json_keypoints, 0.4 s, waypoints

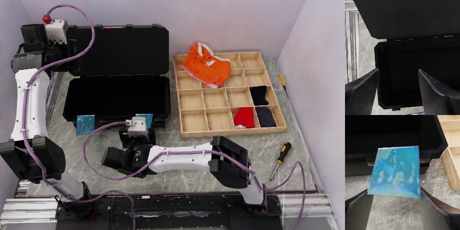R 239 103 145, 97 -6 -24, -5 -100 4, 65. L 435 348 299, 79 -7 -61, -7 -100 3, 59. Camera -180 16 949, 52 -3 -85, -2 -100 2
{"right": {"points": [122.9, 109.6, 174.4, 241.2, 145.4, 143.6, 236.9, 60.1, 146.6]}, "left": {"points": [340.4, 356.4, 372.2, 432.4, 308.8, 299.9, 437.6, 387.6, 297.8]}}

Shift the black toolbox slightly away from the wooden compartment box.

{"right": {"points": [122.8, 109.6, 174.3, 241.0, 141.6, 143.8, 237.1, 63.8, 146.6]}, "left": {"points": [350.8, 410.4, 289.7, 408.5, 372.4, 183.7, 406.6, 452.8, 184.3]}}
